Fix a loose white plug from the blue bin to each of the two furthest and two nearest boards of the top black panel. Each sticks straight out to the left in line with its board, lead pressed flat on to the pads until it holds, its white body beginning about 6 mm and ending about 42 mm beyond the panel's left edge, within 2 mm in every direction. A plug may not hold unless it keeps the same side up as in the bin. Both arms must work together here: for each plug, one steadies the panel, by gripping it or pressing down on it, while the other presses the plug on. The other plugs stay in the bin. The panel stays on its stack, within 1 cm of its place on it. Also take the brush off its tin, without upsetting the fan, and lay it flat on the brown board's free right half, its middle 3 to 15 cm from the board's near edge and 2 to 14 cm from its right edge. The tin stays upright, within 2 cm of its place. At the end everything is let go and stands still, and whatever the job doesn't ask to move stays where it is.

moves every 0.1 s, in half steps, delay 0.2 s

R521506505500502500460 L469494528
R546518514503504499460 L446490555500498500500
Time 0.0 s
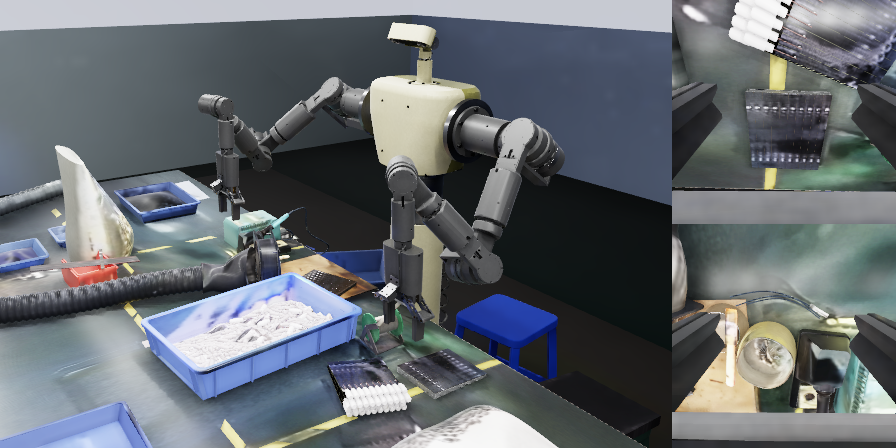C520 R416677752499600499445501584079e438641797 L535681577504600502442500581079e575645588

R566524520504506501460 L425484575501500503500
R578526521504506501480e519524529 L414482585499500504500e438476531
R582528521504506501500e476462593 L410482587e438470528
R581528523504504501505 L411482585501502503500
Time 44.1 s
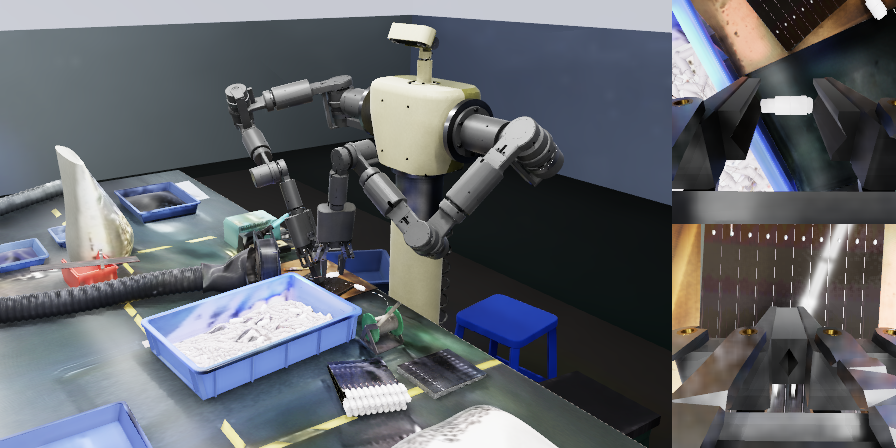C520 R487712715531592477442500419000e425604789 L499690682497597526600502505034e547640618

L569544597514572504500
L562542587517564507500e536556568
L555540580520556506500
L538542555512536503500
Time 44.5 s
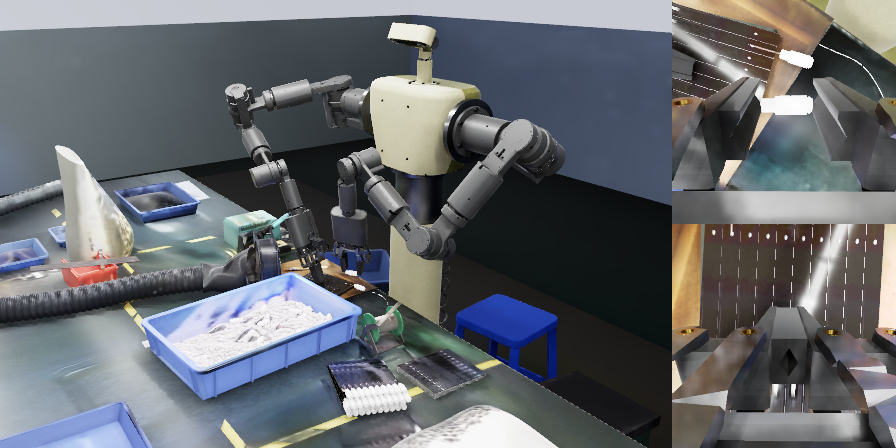C520 R487712715531592477442500419000e425604789 L515699704510593535585511448034e552649630

L524542533503520502500
L512528515502510501500
L504516505
L500510500
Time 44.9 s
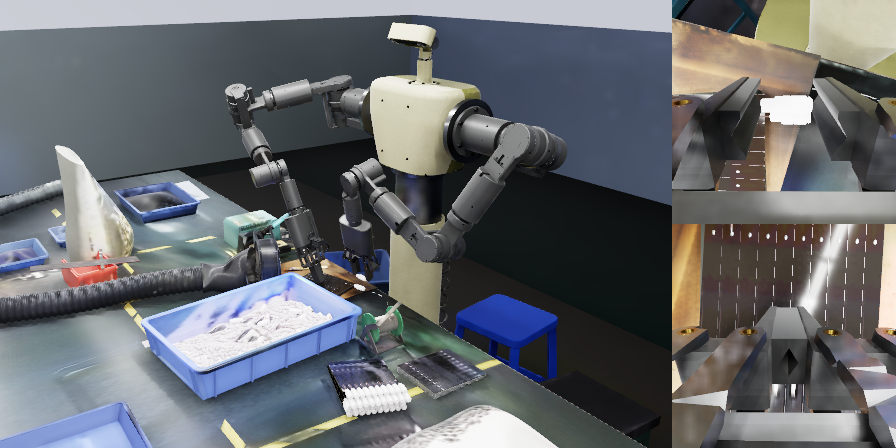C520 R487712715531592477442500419000e425604789 L519706710514592537576514437034e557655638

L500506500e509508516
Le508506517
hold
R499502502
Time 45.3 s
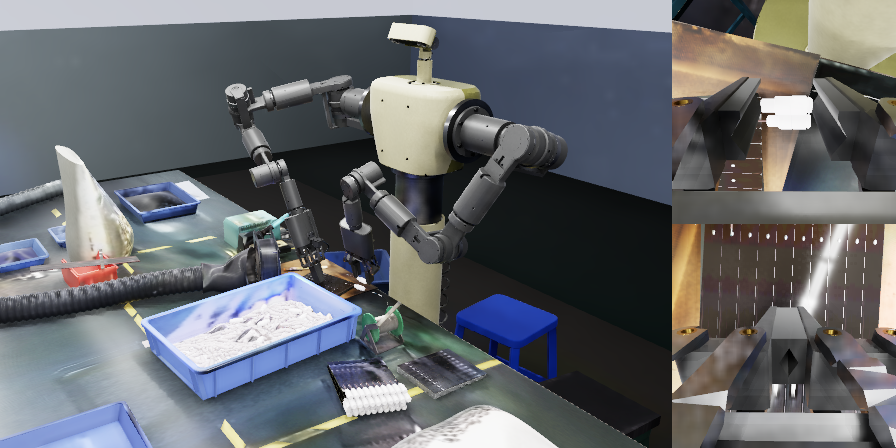C520 R487712715531592477442500419000e425604789 L519708709514592537577513437034e559656639

hold
L499502502
L499506502
L502508501
L502510501
L500510500
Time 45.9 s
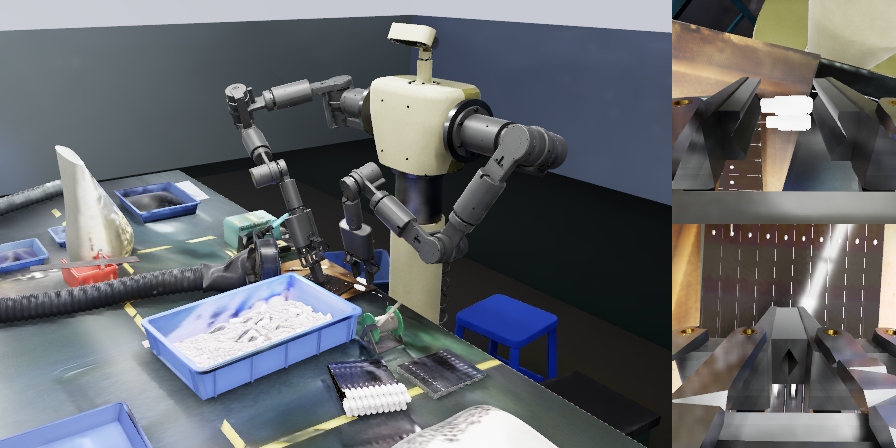C520 R487712715531592477442500419000e425604789 L519708710514592537577514437034e559657640

L500508500e506506516
L500504500e506504516
hold
hold
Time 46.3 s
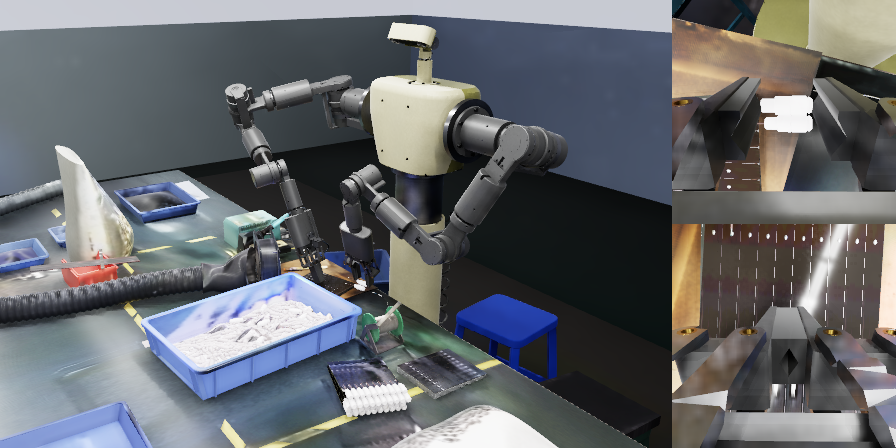C520 R487712715531592477442500419000e425604789 L519710710514592537577514437034e560658641

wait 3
L500502500
L498502499
L498504499
L499506502
L500506500
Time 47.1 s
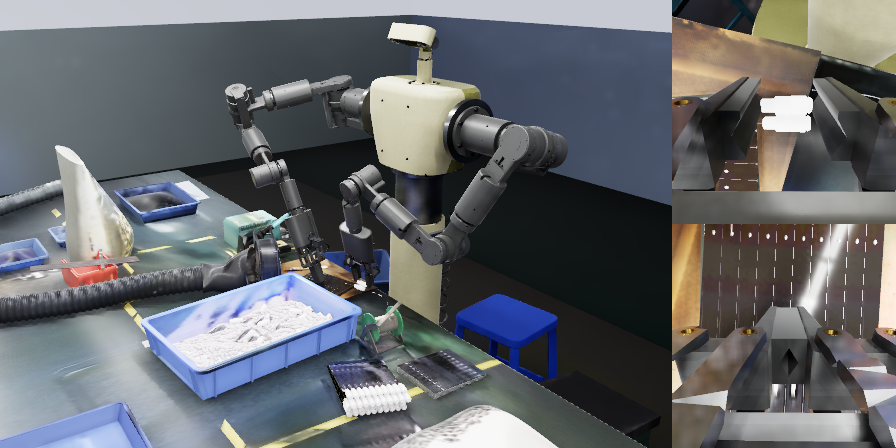C520 R487712715531592477442500419000e425604789 L519711710514592537577514437034e561658642

L500504500
L500504500e504502512
L498506499e504502512
R500500500 L500506500
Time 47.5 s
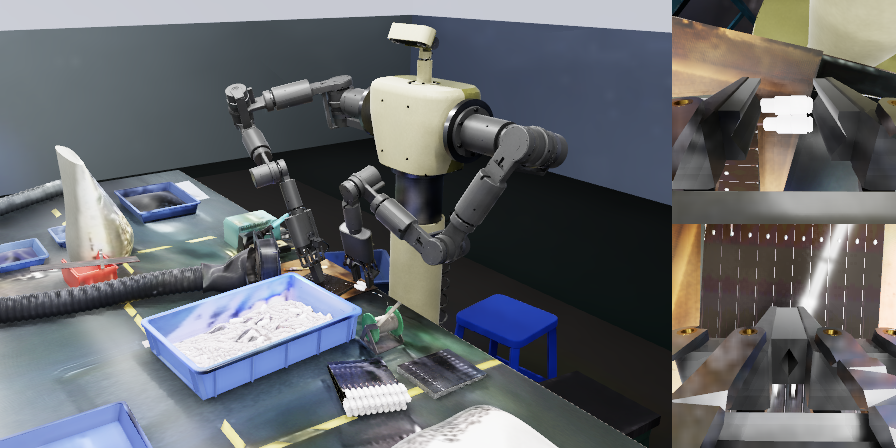C520 R487712715531592477442500419000e425604789 L519711710514592537576514437034e561658642

L500506500
L500506500
L500504500
L499504502
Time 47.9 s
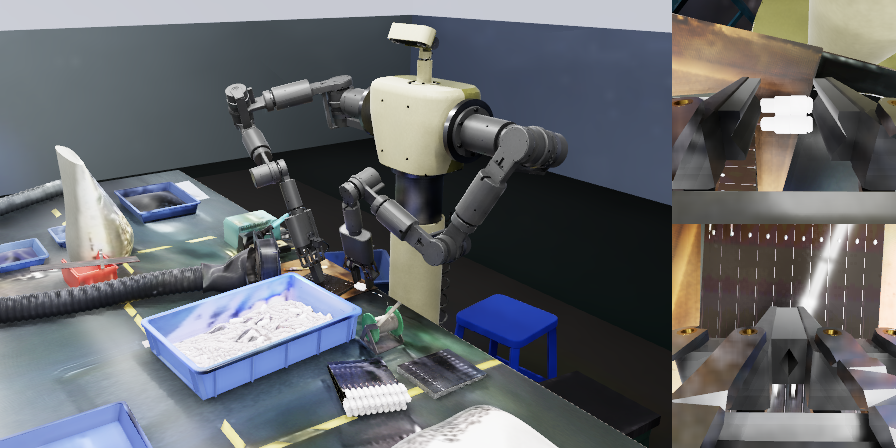C520 R487712715531592477442500419000e425604789 L519712710514592537577514437034e562659643

L499506502
L500504500
L500500500
L500500500
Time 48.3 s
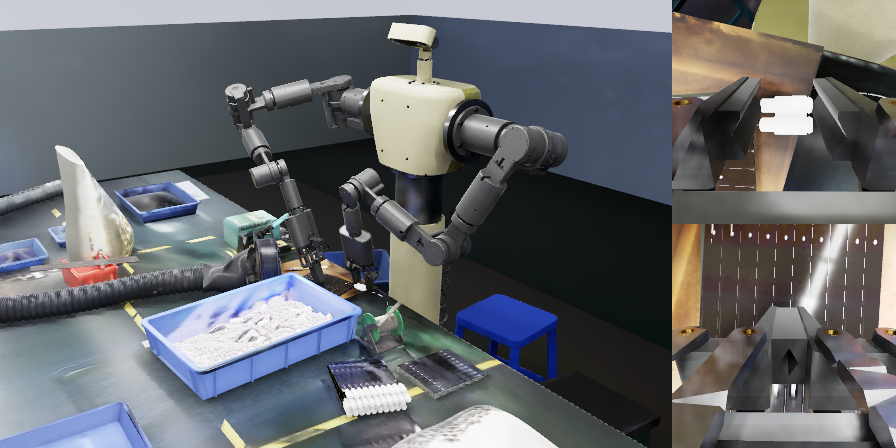C520 R487712715531592477442500419000e425604789 L519713710514592537577513437034e562659643

hold
hold
L500500500500500500514
L500500500500500500511
L499500502500500500508
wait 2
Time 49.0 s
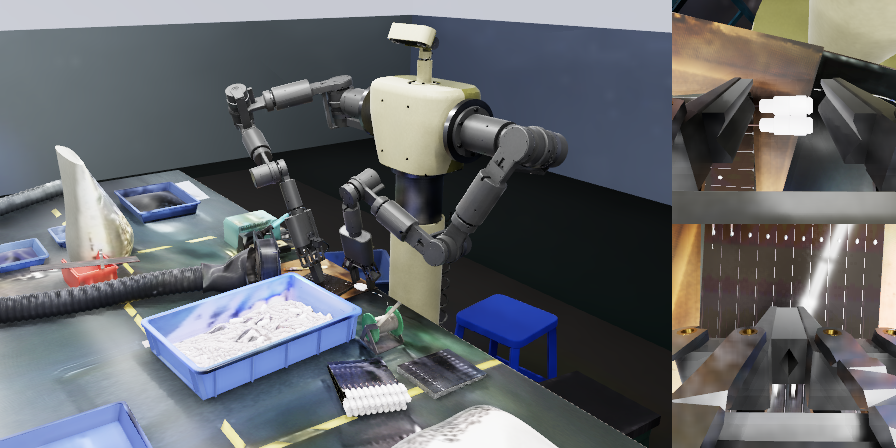C520 R487712715531592477442500419000e425604789 L519713710514592537577514437044e562659643

hold
L500504500
L499508502
L499506502
hold
L497490501
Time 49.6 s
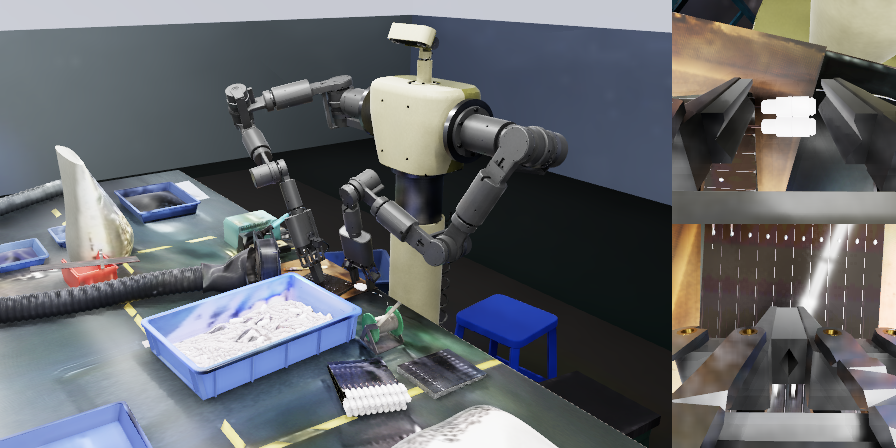C520 R487712715531592477442500419000e425604789 L519714710514592537577514437044e562659643

L498478499
L500470500
L500466500
L499480502
L500494500
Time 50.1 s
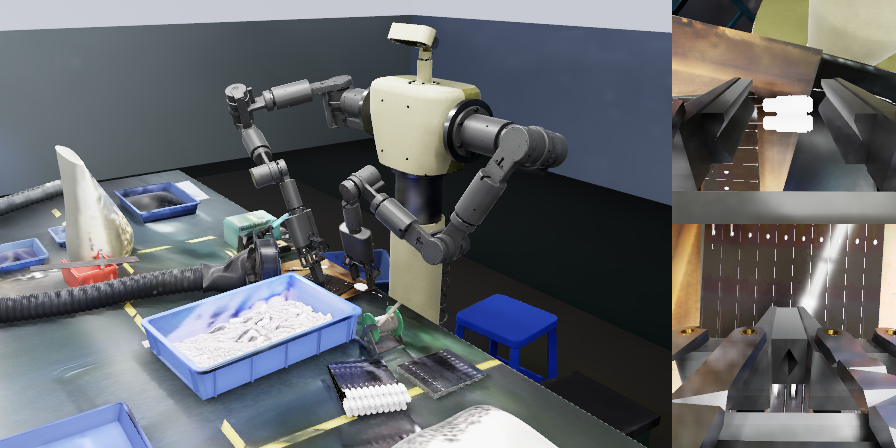C520 R487712715531592477442500419000e425604789 L518708710514592537577514437044e561658643

hold
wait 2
L483484472498506503500
L467466442494514506500
L452450417492520509500
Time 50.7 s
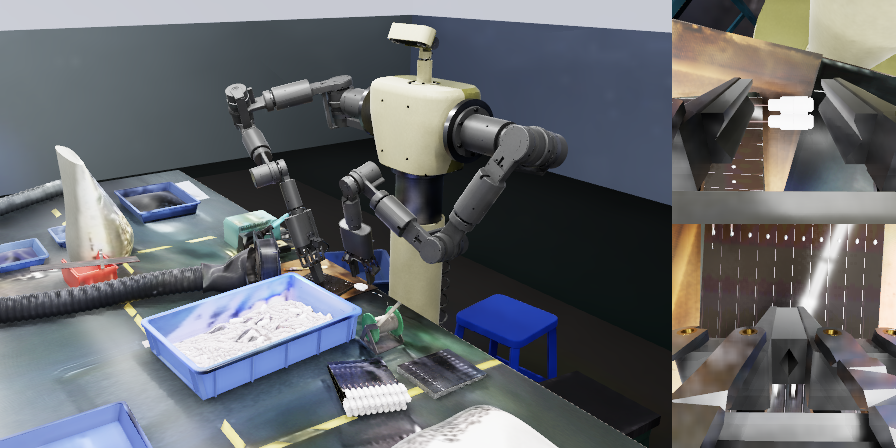C520 R487712715531592477442500419000e425604789 L518707708514592536575514435044e558655641

L445442405491522510500
L443440399491522510500
L443438399491524510500e450426435
L439450394489524509500e453422430
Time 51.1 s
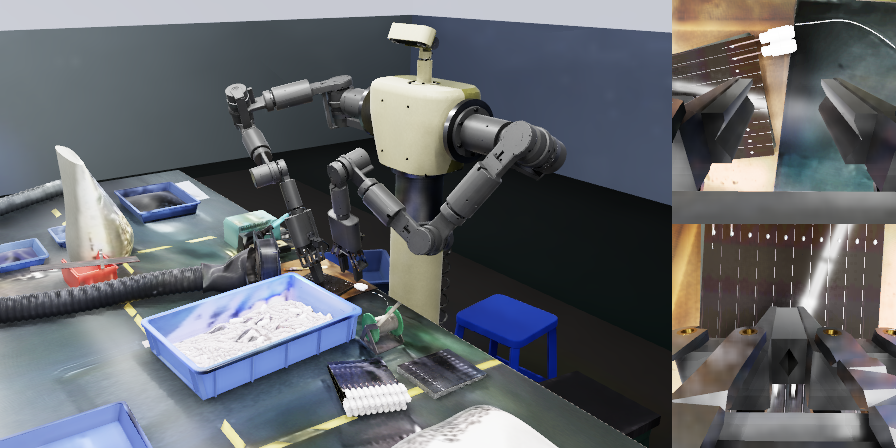C520 R487712715531592477442500419000e425604789 L507695690512595529562515423044e549645633

L437460390487526508500
L436478387487526508500
L436490387489526509500
L437506385488526507500
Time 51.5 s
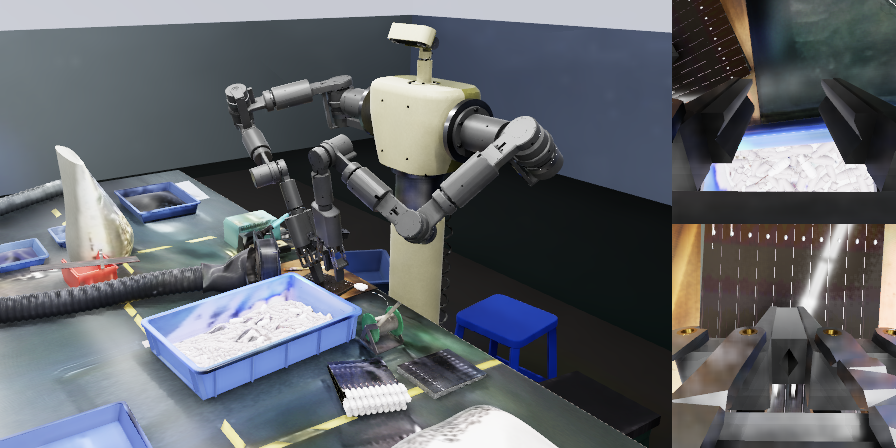C520 R487712715531592477442500419000e425604789 L494687667510598518543511411044e541631621

L436516387487526505500
L438530391487524505500
L441544395489524505500
L449548410491520503500
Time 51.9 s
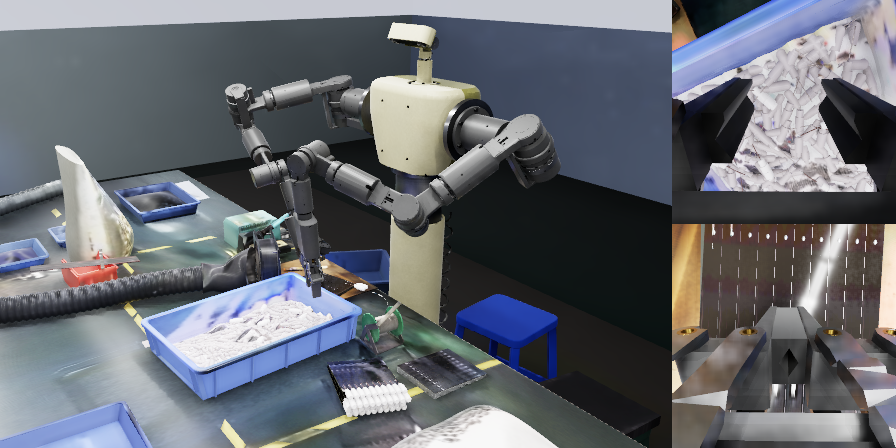C520 R487712715531592477442500419000e425604789 L479692641508599506521504402044e538620615

L458546423491516503500
L474544453494510501500
L487544477497504501500
L493524493
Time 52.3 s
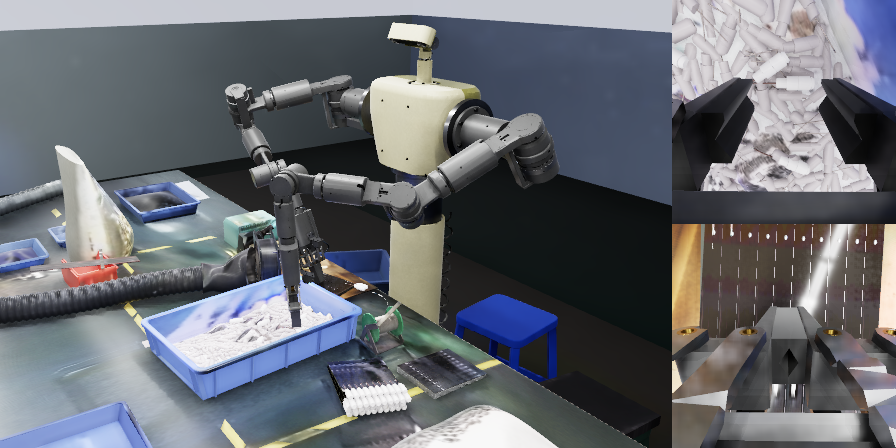C520 R487712715531592477442500419000e425604789 L472703627507600500511499401044e536615616

L498506499
hold
hold
hold
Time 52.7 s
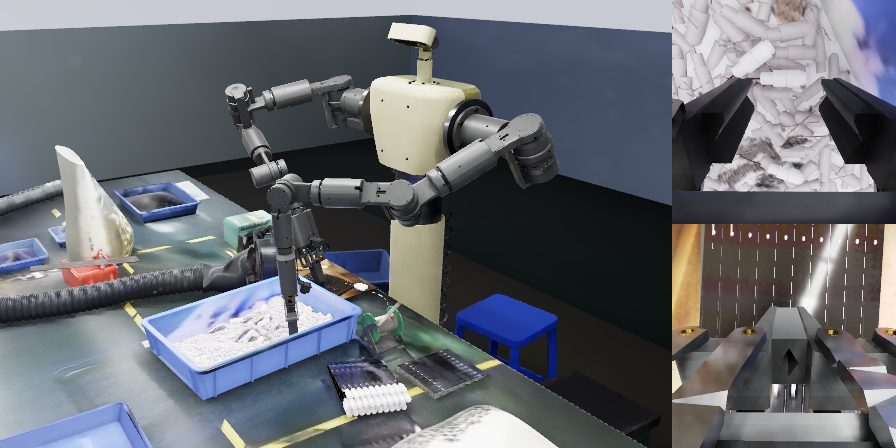C520 R487712715531592477442500419000e425604789 L471705626507600500511499401044e535615618

L499510502
L499520504500496500500
L499526504
L501530503
L500522500
L500512500
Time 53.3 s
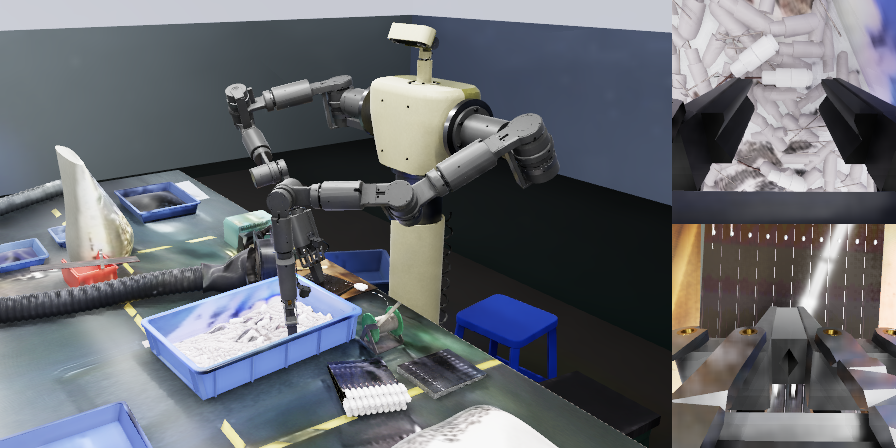C520 R487712715531592477442500419000e425604789 L471710627507600500513499401044e535616619

L500504500500500500495
L502502501500502500495
L500500500500502500494
L500500500500500500494
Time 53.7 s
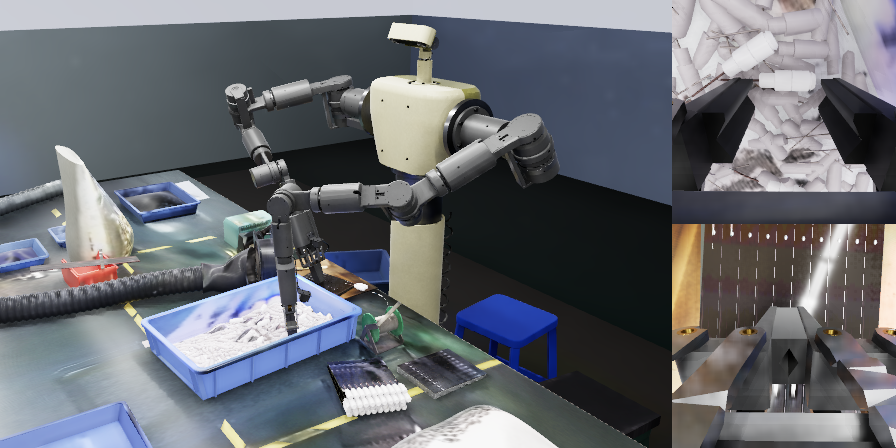C520 R487712715531592477442500419000e425604789 L471711627507600500512499401040e535616620

L500500500500500500495
L500500500500500500494
L500500500500500500494
L500500500500500500494
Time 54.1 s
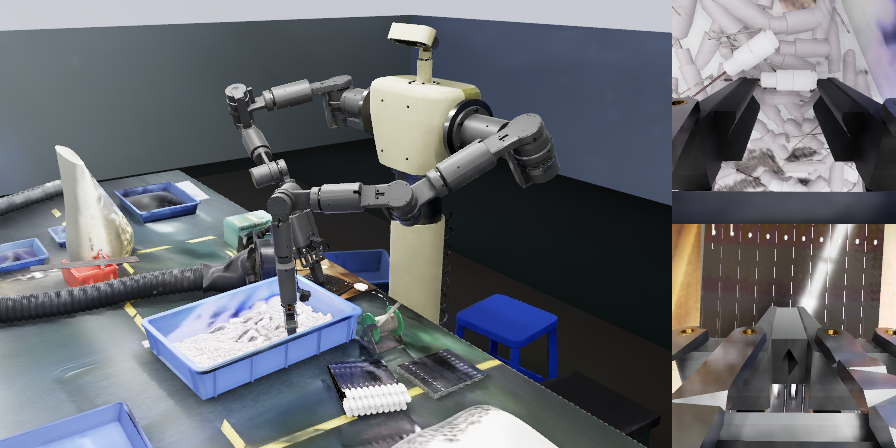C520 R487712715531592477442500419000e425604789 L471711627506600499511499401035e535616620

L500500500500500500494
L502500501500500500507
L500500500
hold
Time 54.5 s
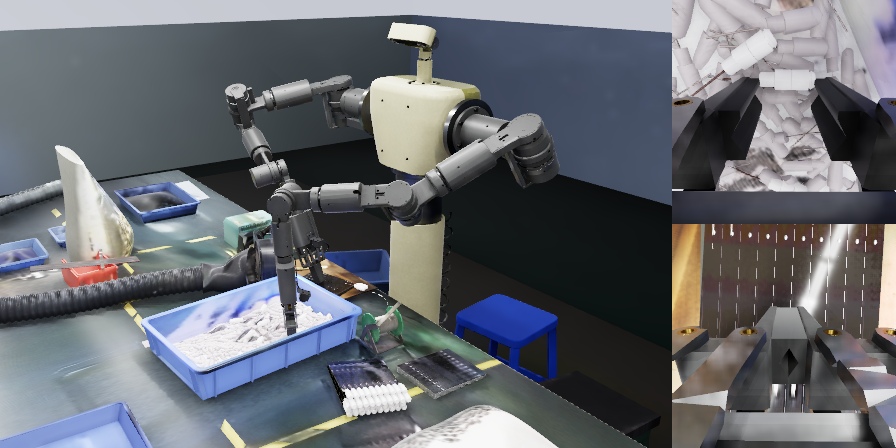C520 R487712715531592477442500419000e425604789 L471711627506600499511498401034e535616620

hold
hold
hold
L506466516502494501500
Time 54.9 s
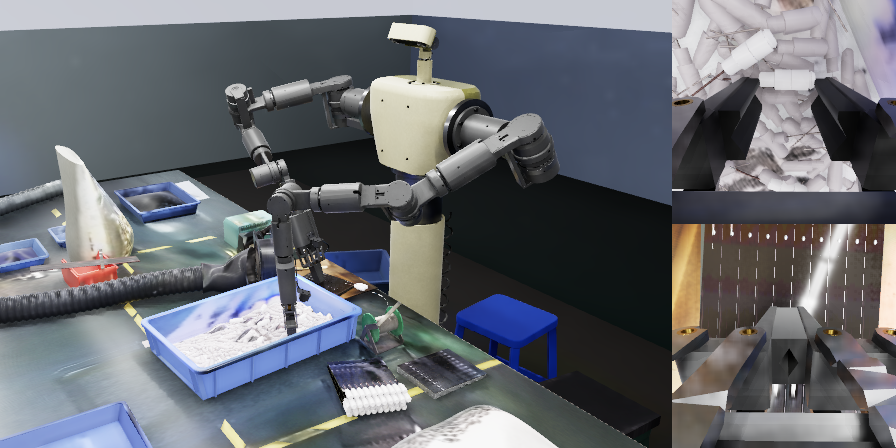C520 R487712715531592477442500419000e425604789 L471711627506600499511498401034e535617619

L513432531502488501500
L529422561502476501500
L543424587502466504500
L550434601502464504500e515548513
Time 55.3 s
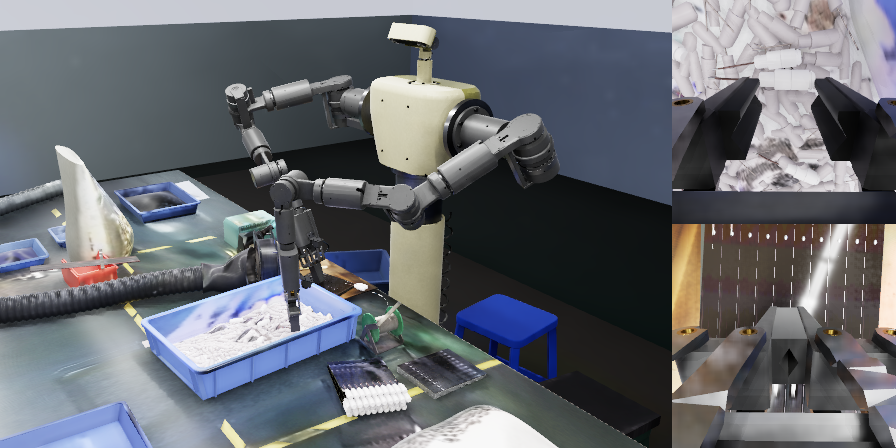C520 R487712715531592477442500419000e425604789 L475697637505600502527500404034e537621618

L552442605503462502500e508542532
L554464613506460502500
L557482620506458502500
L557506620506460502500
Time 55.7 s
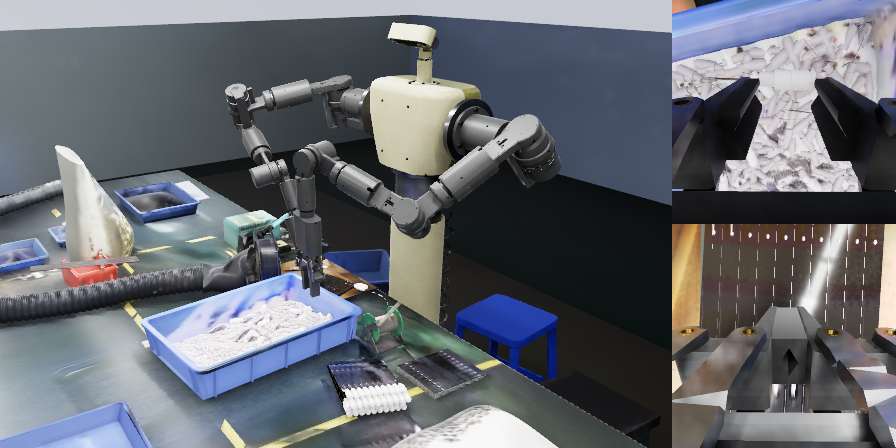C520 R487712715531592477442500419000e425604789 L485688657502600505552503415034e540628621

L553522618506460502500
L539558582506470502500
L524586550506482502500
L514580529503488499500
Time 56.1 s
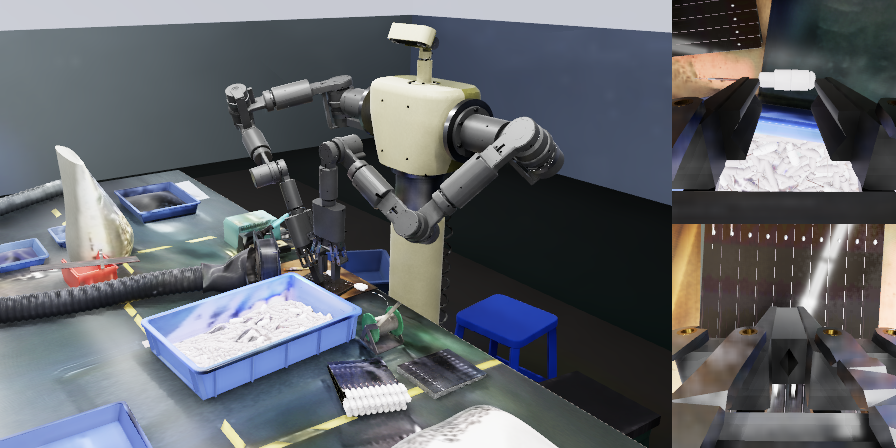C520 R487712715531592477442500419000e425604789 L495695682499599512575509434034e544639631

L510564517498494499500
L504538505
L502518501e514518519
L500508500e513516521
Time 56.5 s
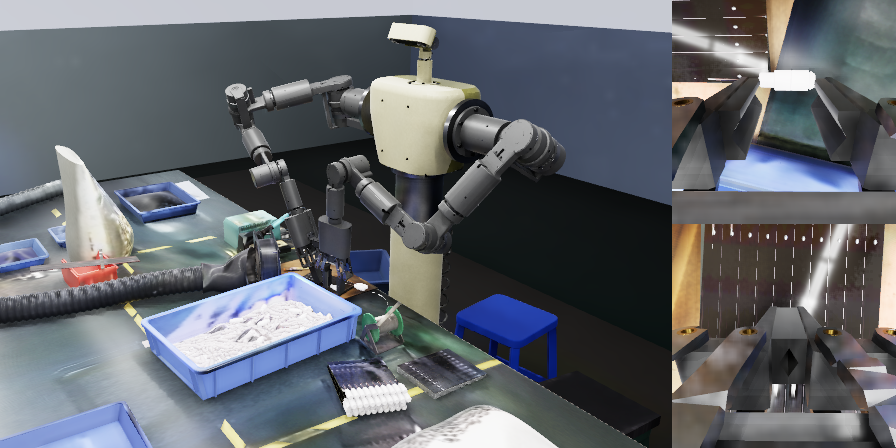C520 R487712715531592477442500419000e425604789 L497706684499599511578508437034e548646633

L502506501
hold
hold
hold
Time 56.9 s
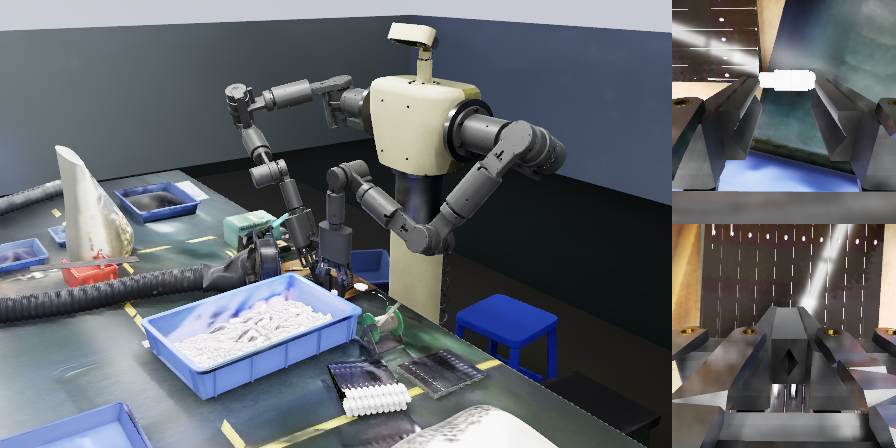C520 R487712715531592477442500419000e425604789 L497708683499599511578507438034e550648635

hold
L501504498
L503506499
L502508501
L500510500
L500510500e510512514
L500508500e510512517
L500504500
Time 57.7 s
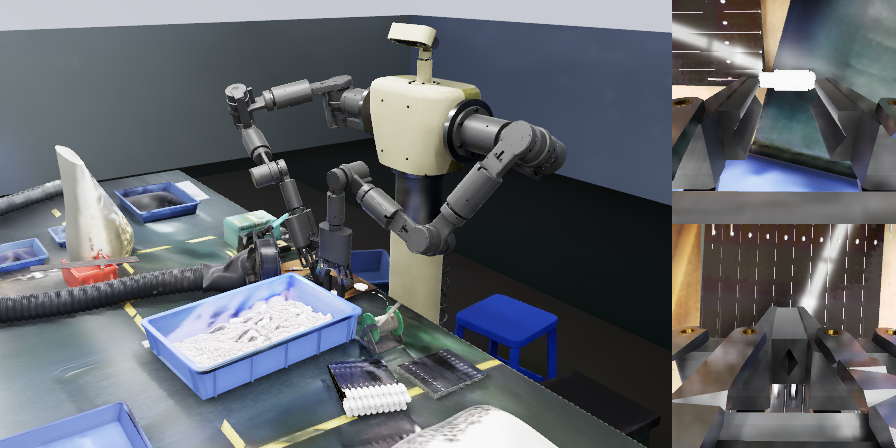C520 R487712715531592477442500419000e425604789 L497710683499599511578508438034e551649635

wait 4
L500502500
L500504500
L500504500
L500504500
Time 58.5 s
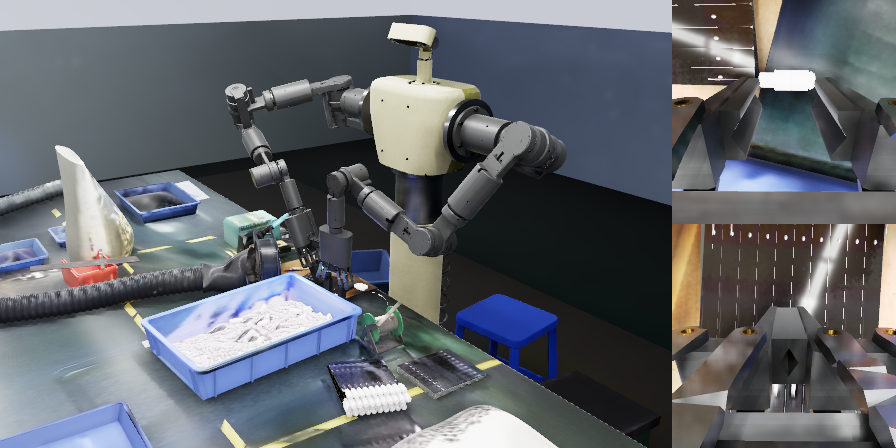C520 R487712715531592477442500419000e425604789 L497711683499599511578507438034e552650637

L500506500e506506509
L500506500e506508509
L502506501
L500506500
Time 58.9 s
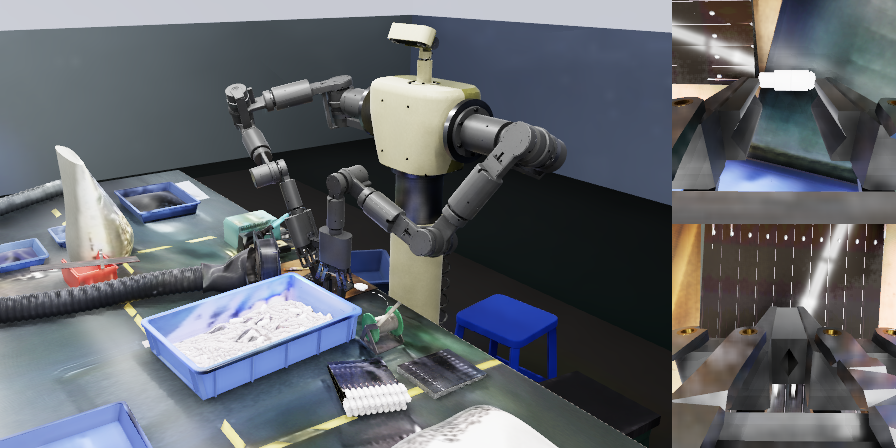C520 R487712715531592477442500419000e425604789 L497712683499599510578507438034e553651637

hold
L500502500
L500504500
L500506500
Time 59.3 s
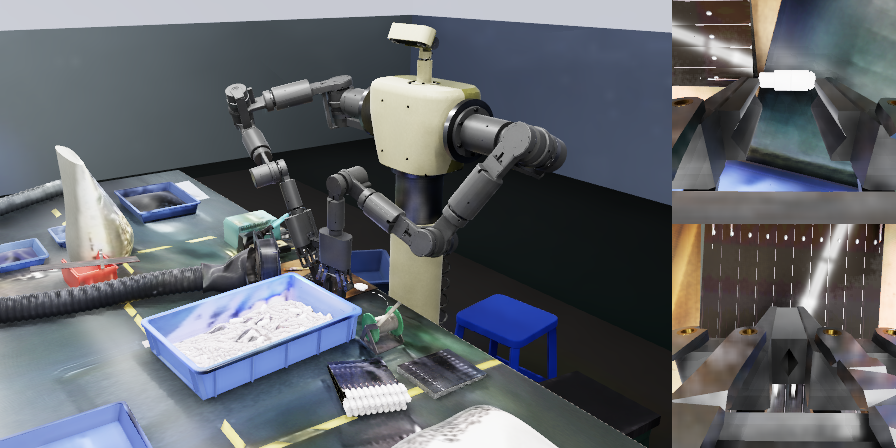C520 R487712715531592477442500419000e425604789 L497712683499599510578507438034e553651638

L500506500
L500504500
L500504500
L500504500
L500504500
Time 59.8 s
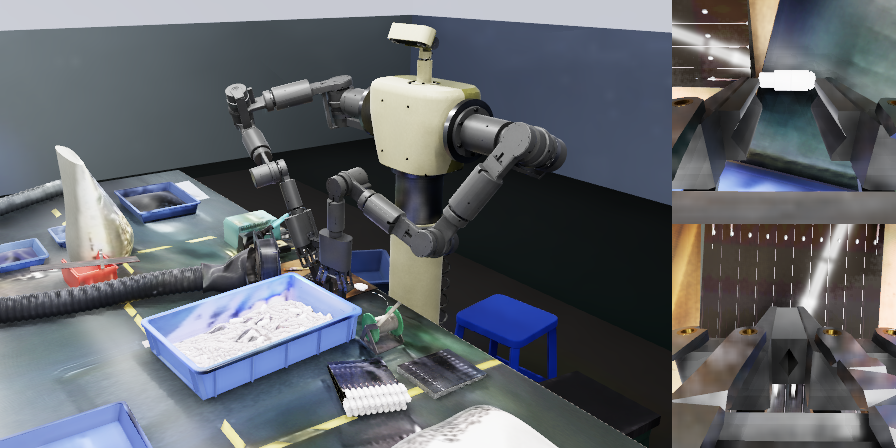C520 R487712715531592477442500419000e425604789 L497714683499599511578507438034e553651638

L499504502
L500500500
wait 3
L500500500500500500514
L500500500500500500511
L500500500500500500508
hold
hold
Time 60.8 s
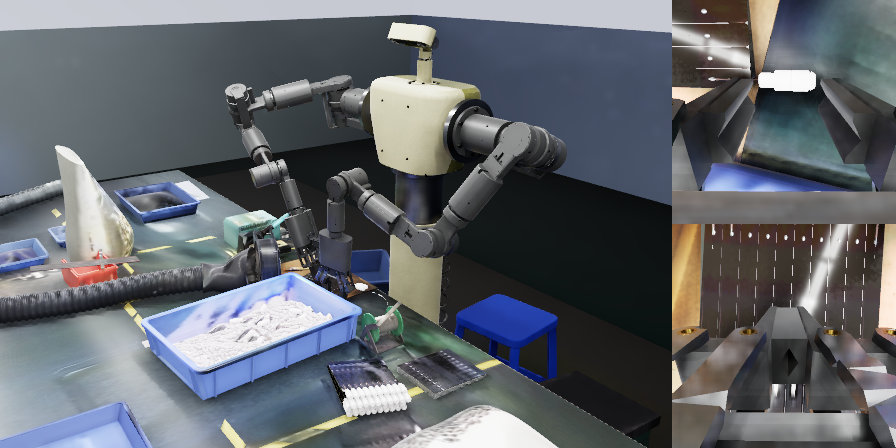C520 R487712715531592477442500419000e425604789 L497714683499599511578507438044e553651638

hold
L499504502
L498508503
L499506502
hold
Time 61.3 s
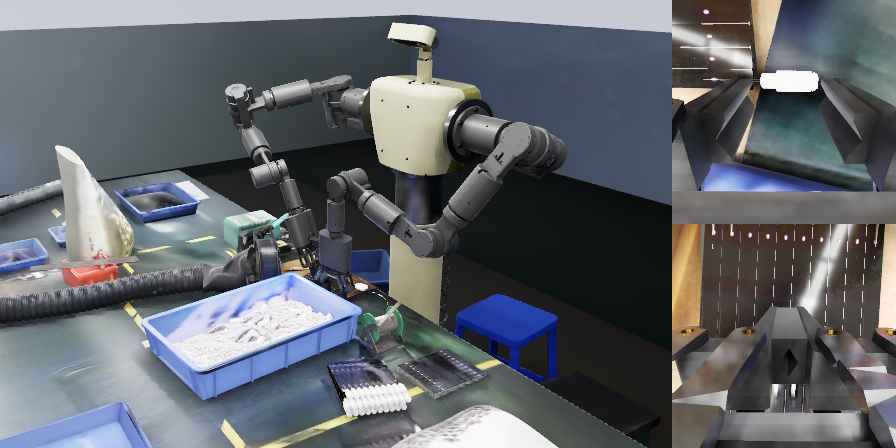C520 R487712715531592477442500419000e425604789 L497714683499599511578507438044e553651638

L501490503
L502478504
L504470505
L506466506
L502480504
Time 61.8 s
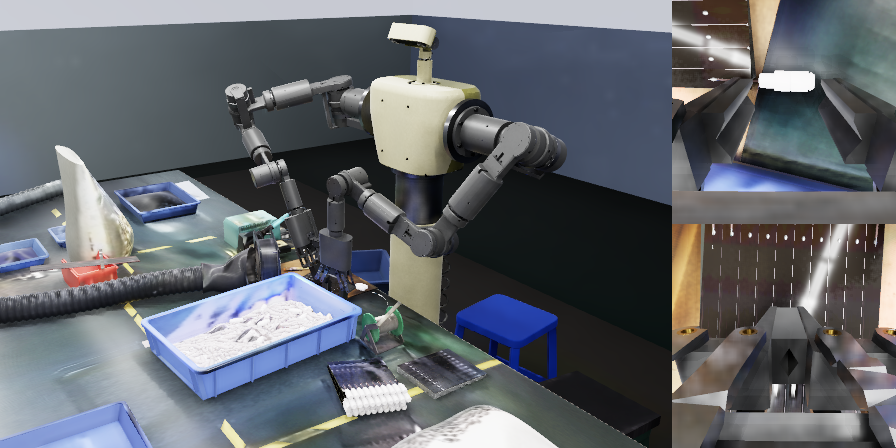C520 R487712715531592477442500419000e425604789 L498711684499599510578507438044e553650638

L500494500
hold
hold
L494462491503490499500
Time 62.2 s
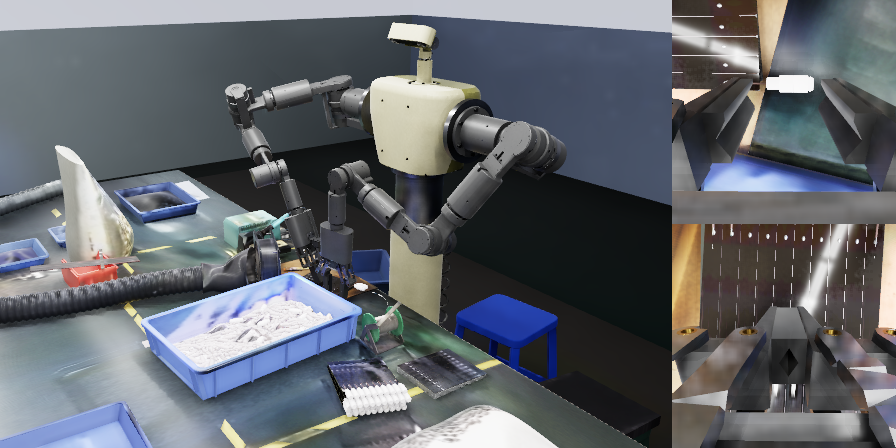C520 R487712715531592477442500419000e425604789 L498709684499599511578508438044e550648636

L488424485506480499500
L471402464501460498500
L458396445495444497500
L438434420497428498500
L427476405498416499500
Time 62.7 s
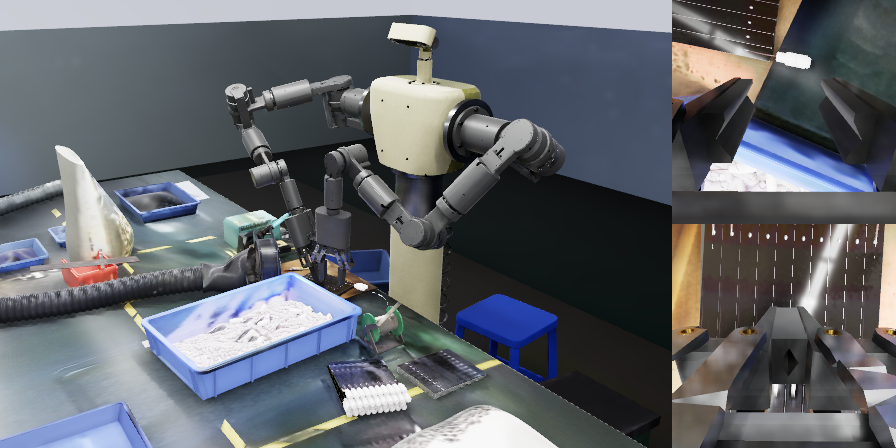C520 R487712715531592477442500419000e425604789 L491688676497599511595506470044e545640631

L424502398501410498500
L424508398504410498500e491468456
L426522399506410499500e490464450
L426530399506410499500
